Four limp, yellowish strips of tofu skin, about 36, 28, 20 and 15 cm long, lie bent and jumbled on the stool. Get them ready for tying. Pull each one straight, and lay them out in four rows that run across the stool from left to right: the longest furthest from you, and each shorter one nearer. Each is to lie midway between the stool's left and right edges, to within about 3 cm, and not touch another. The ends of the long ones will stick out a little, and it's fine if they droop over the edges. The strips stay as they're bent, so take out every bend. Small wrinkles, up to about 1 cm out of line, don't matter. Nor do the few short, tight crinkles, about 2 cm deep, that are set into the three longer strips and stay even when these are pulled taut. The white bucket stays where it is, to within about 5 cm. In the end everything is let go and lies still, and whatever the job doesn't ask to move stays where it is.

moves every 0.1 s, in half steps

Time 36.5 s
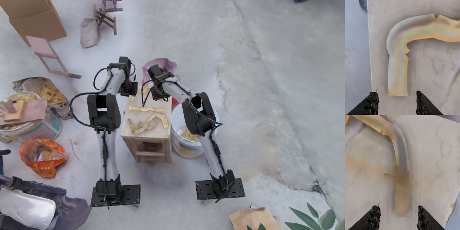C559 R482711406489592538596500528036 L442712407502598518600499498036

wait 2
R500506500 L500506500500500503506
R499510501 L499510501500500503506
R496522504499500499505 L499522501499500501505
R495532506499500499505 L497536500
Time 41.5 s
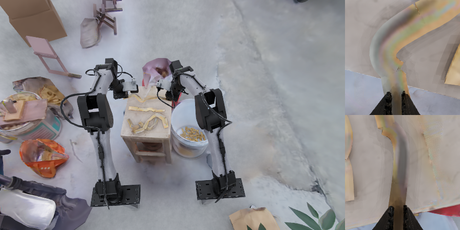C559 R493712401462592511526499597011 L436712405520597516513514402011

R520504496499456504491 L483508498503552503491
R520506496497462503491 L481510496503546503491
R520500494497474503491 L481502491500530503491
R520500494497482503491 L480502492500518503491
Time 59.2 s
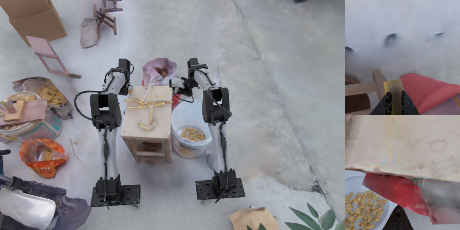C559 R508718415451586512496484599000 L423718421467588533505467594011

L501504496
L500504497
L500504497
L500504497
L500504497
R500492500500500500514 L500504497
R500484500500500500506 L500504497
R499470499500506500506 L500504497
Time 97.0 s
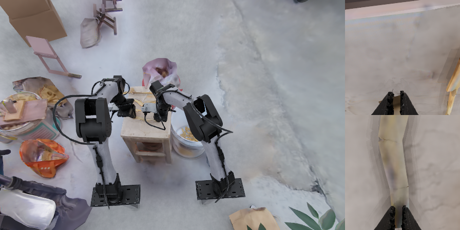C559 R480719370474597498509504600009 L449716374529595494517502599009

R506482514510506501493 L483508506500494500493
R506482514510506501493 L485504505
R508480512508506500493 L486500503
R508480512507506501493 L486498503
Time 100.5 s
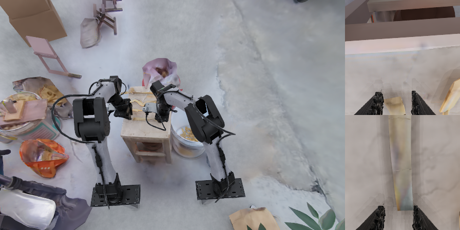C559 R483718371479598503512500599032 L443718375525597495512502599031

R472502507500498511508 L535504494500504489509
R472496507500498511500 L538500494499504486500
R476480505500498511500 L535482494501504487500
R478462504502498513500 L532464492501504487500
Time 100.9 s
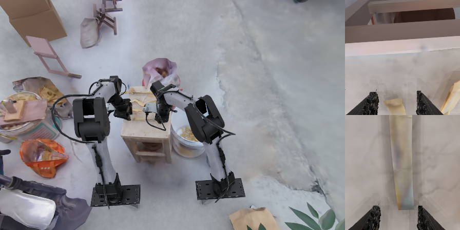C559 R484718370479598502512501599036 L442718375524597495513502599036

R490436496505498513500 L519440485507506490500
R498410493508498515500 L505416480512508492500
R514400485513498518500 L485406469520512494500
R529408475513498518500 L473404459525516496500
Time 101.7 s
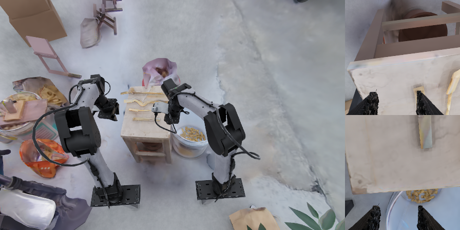C559 R497704361478597505515498599036 L427704366518598503516494599036

R513464482513492518500 L485468467521520495500
R501464490514490521500 L494466480522520496500
R494470495512490519500 L504472487521520495500
R490476499512492519500 L510476493521518495500
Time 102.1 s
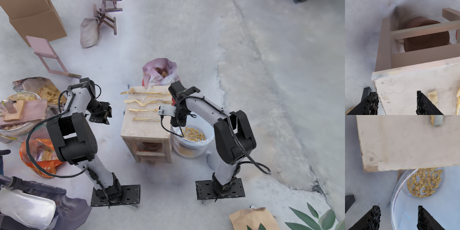C559 R503701357478597507514496599036 L421702361516599506519491598036

R486478501512492519500 L513480498520516494500
R480478504511492521500 L516480501520514494500
R479476508511492521500 L517480502520514494500
R478474509511492521500 L518480501520514494500
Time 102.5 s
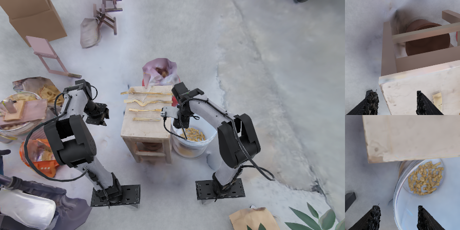C559 R506701355478597508515496599036 L418701359515599508521489597036

R478476507511490521500 L517478502521514492500
R475476507511490521500 L519478504520512494500
R471478508511490521500 L524480509518512492500
R468478511511492521500 L530482512518512492500
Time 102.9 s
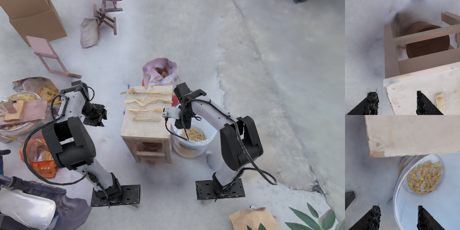C559 R508700354478597508514495599036 L416700357514599509523488597036

R467480513508492521500 L532484513517512491500
R465480514508492521500 L532484513517510491500
R465480514509492519500 L533484511517510491500
R464480513509492519500 L533484511517510491500
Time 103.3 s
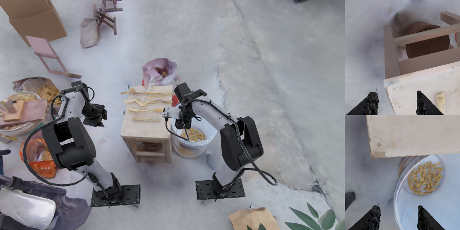C559 R507700354476597508513495599036 L416700357514599510524487596036

R468480514509492519500 L530484512514508491500
R472484512508494515500 L525488515511506491500
R482490508505496510500 L522496512507504493500
R490496505 L517500505503504494500
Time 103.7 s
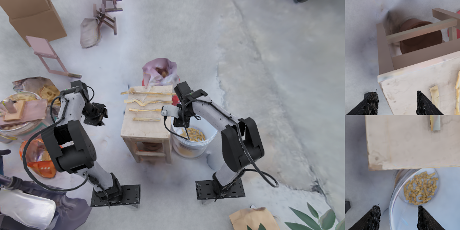C559 R504698355469594511511492599036 L418698359517597515525481595036

R496498502 L511500502
L504500501
hold
hold
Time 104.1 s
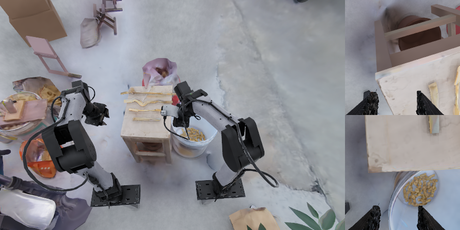C559 R504698355468594511511492599036 L419698359518597515526480595036

hold
hold
hold
hold
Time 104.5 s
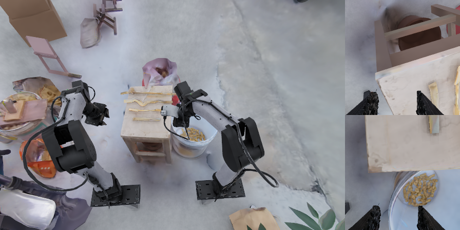C559 R504698355468594511511492599036 L419698359518597515526480594036

hold
hold
hold
hold
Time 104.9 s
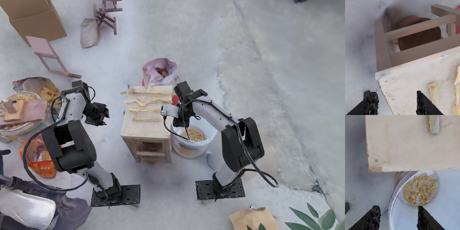C559 R504698355468594511511492599036 L419698359518597515526480594036

hold
hold
hold
hold
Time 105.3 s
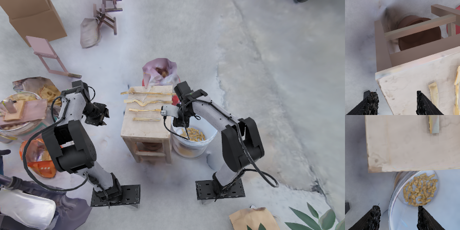C559 R504698355468594511511492599036 L419698359518597515526480594036

done
